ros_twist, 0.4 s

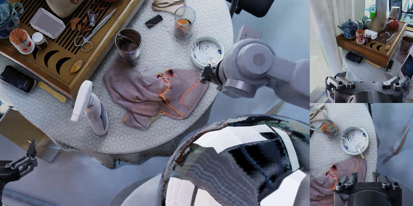R 333 -154 56, 19 5 -98, -57 -81 -15, 39. L 288 340 145, 77 -19 -61, -24 -97 0, 101. Camera 68 59 1010, 25 -6 -97, -23 -97 0

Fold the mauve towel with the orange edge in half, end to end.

right_twist: {linear: {x: -0.020, y: 0.032, z: -0.016}, angular: {x: 0.08, y: 0.16, z: -0.14}}
right_gripper: {position: 0.038}
left_twist: {linear: {x: 0.000, y: 0.000, z: 0.000}, angular: {x: 0.00, y: 0.00, z: 0.00}}
left_gripper: {position: 0.101}
